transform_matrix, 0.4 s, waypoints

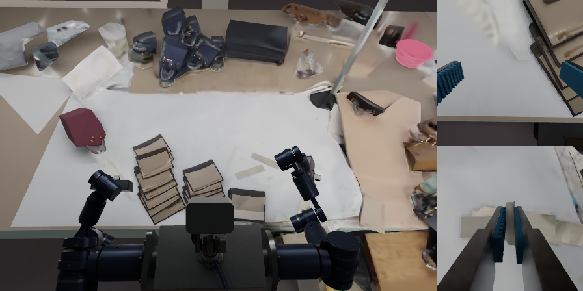R 416 -523 119, -12 -48 -87, -96 26 -1, 8. L 386 438 145, 26 3 -96, 0 -100 -3, 92. Camera -144 -6 1350, 55 -2 -84, -1 -100 2
right matrix: -0.234 -0.964 -0.124 0.416 -0.834 0.265 -0.484 -0.523 0.500 -0.010 -0.866 0.119; gripper: 0.008
left matrix: 0.965 -0.003 0.263 0.386 -0.011 -1.000 0.029 0.438 0.263 -0.031 -0.964 0.145; gripper: 0.092

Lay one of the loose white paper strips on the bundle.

right matrix: -0.232 -0.965 -0.124 0.349 -0.832 0.263 -0.488 -0.507 0.503 -0.010 -0.864 0.061; gripper: 0.000
left matrix: 0.965 -0.002 0.262 0.386 -0.010 -1.000 0.029 0.438 0.262 -0.031 -0.965 0.145
